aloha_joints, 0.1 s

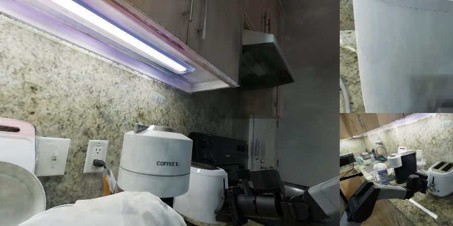R joints 0 141 102 21 5 1, 671 -11 50, 95 -8 -30, -8 -100 1, 0. Camera 398 542 295, 70 -70 15, -71 -69 11
[0.003, 2.463, 1.777, 0.375, 0.080, 0.020, 0.00]

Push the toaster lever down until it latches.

[0.005, 2.371, 1.653, 0.441, 0.082, 0.018, 0.00]
